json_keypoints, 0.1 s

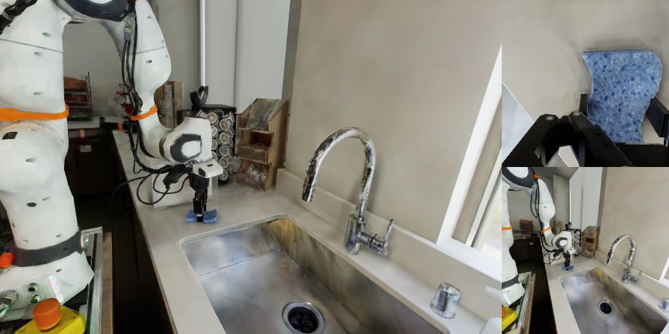R 392 144 15, 4 1 -100, 45 89 2, 61. Camera 157 -631 460, 45 84 -31, 89 -46 5
{"arm": {"points": [387.0, 143.3, 135.0, 373.7, 108.1, 14.1, 410.3, 179.8, 16.0]}}

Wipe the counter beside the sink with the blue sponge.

{"arm": {"points": [387.0, 143.3, 135.0, 367.4, 95.7, 13.8, 416.6, 192.2, 16.4]}}
